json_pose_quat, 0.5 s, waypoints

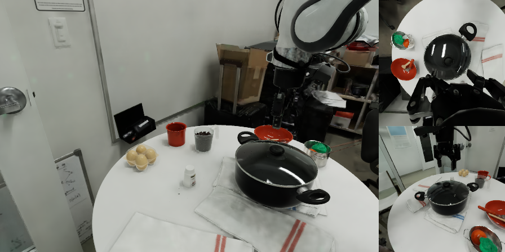R 582 -125 236, -5 2 -100, 1 100 2, 84. Camera 453 513 525, 52 -73 -45, -81 -59 1
{"arm": {"position": [0.582, -0.125, 0.236], "rotation": [0.024, -0.004, -1.000, -0.010], "gripper": 0.084}}

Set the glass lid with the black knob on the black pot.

{"arm": {"position": [0.576, -0.124, 0.239], "rotation": [0.025, -0.008, -1.000, -0.007]}}
